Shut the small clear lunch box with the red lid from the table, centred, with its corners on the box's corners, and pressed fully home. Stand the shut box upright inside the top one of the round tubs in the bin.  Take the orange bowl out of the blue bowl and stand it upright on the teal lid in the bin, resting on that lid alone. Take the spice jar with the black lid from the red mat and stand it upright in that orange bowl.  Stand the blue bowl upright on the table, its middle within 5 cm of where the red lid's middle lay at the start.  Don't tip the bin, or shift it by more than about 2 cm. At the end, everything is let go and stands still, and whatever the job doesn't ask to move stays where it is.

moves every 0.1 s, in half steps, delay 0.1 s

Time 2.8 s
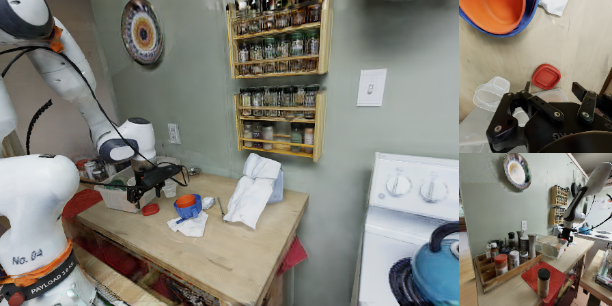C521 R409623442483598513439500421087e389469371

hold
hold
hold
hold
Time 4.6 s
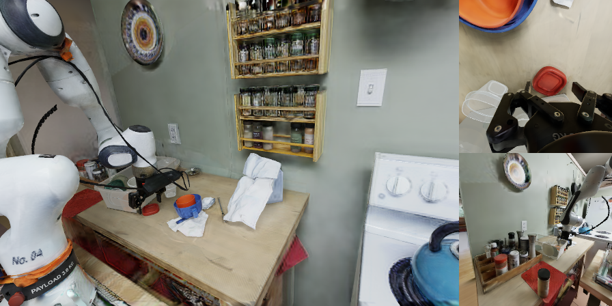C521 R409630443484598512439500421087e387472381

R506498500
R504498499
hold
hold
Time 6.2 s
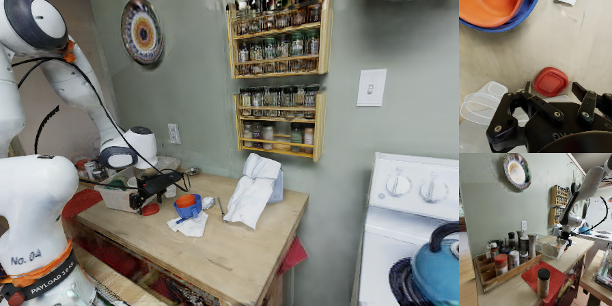C521 R408631444483598513439500421087e387473383

R504508501
R504506501
R504504501
hold
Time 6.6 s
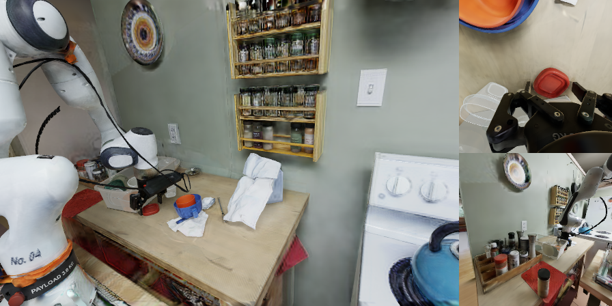C521 R409632444483598513439500421087e387474383

hold
hold
hold
hold
R501500498500500500460
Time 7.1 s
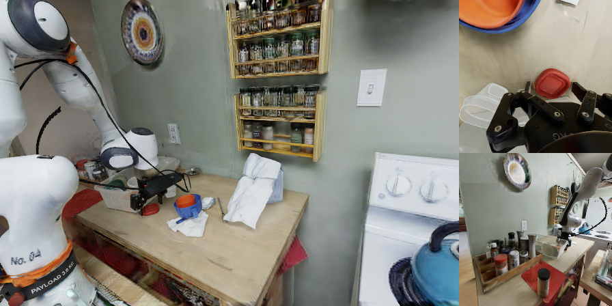C521 R409632444484598512439500421087e387474384

R501498498500500500460
R501498498500500500460
R500498500500500500460
R501500498500500500460
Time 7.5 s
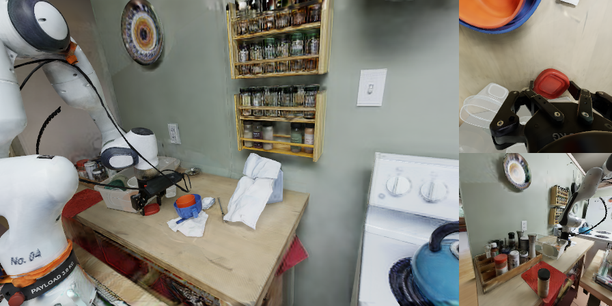C521 R409632444484598513439500421074e387474384

R499500498500500500460
R499500498
R499500498
R506480495
R512460495
R526418497
R536378498501506502490
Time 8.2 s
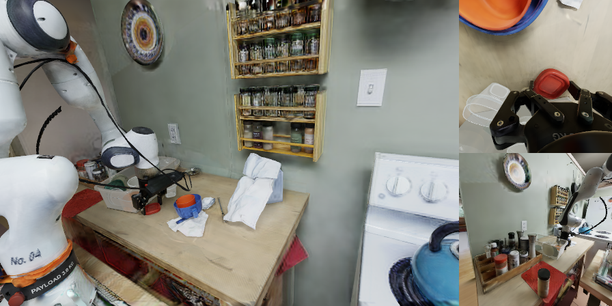C521 R412630445486598512440501420074e388472380

R538356520500508506490
R535346535502510509490
R533376564500510508490
R539410587498512508490
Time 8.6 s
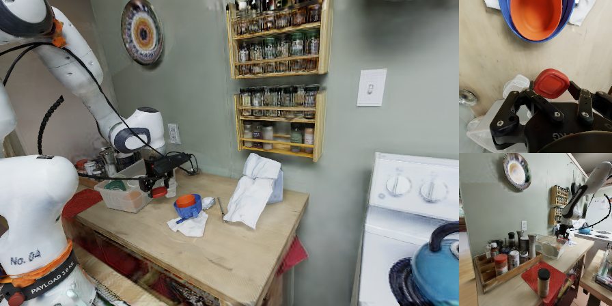C521 R420610452486598515438503421074e392468369

R531466593494510507490
R526512595491510503490
R513550577489510503490
R500572565487510502490
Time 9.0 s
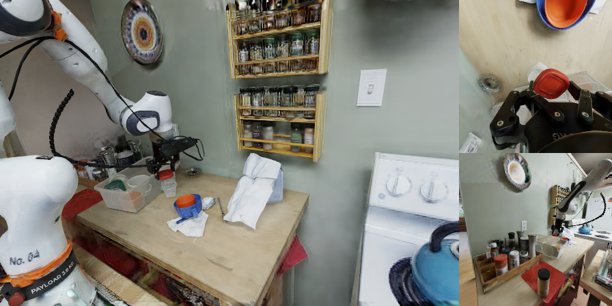C521 R425604465485597518435504424074e392469371

R491572543489506503490
R489560530491504502490
R494538519496504501490
R500518515
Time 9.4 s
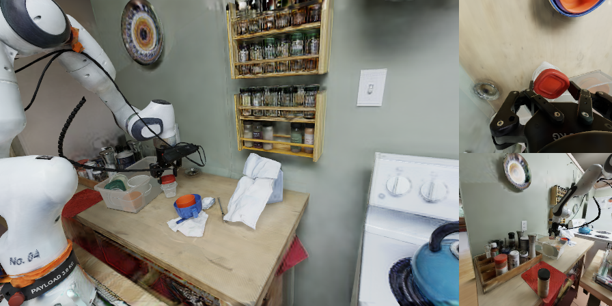C521 R423614470485598514433500426074e391473382

R501506511
R502500507
R500500506
R501500504
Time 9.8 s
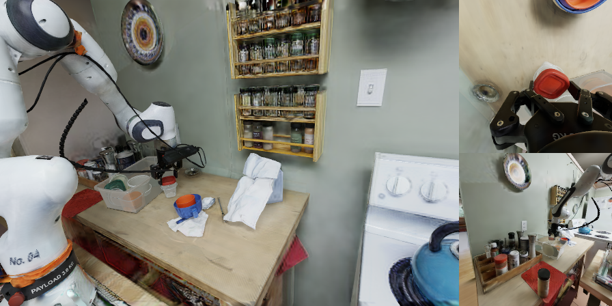C521 R423614471485598514432500427074e391474384

hold
hold
hold
hold
hold
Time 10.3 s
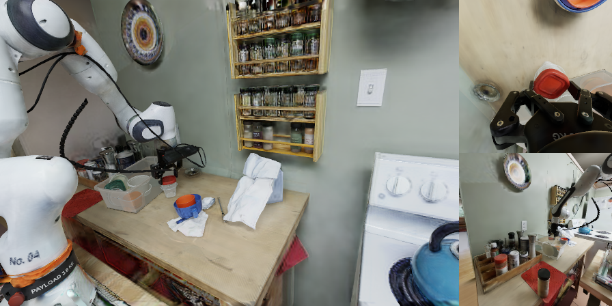C521 R423614471485598515432500427074e391474384

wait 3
R498502499
R498506499
R498508499
R500510500
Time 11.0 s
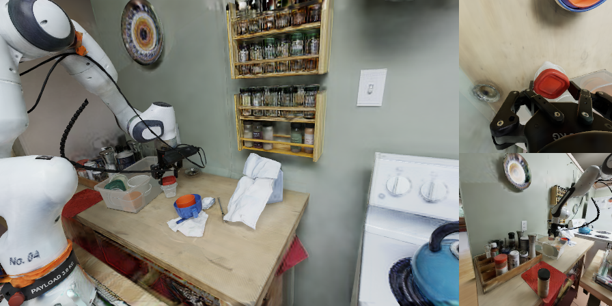C521 R423615471485598514432500427074e391475385

R502510501
R502508501
R502510501
R502510501
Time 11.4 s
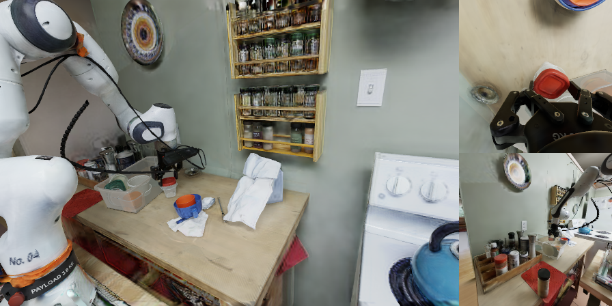C521 R423616471484598514432499427074e391475386

R504512501
R504516501
R504520501
R504524501
